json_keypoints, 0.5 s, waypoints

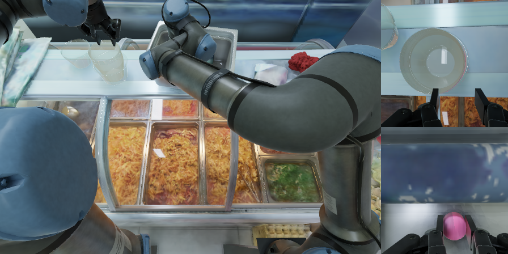R 729 27 33, 25 -5 -97, -18 -98 1, 27. L 665 289 213, 24 8 -97, 0 -100 -8, 45. Camera 72 3 665, 49 0 -87, 0 -100 0
{"right": {"points": [698.8, 33.4, 148.7, 732.9, 50.7, 32.5, 724.4, 4.0, 32.7]}, "left": {"points": [637.0, 279.4, 328.9, 665.3, 256.5, 210.0, 665.1, 321.3, 215.2]}}

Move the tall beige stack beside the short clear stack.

{"right": {"points": [699.6, 32.8, 147.9, 734.3, 56.5, 31.4, 722.8, -3.8, 31.9]}, "left": {"points": [677.0, 268.0, 314.7, 701.0, 245.7, 194.6, 701.0, 311.3, 200.5]}}
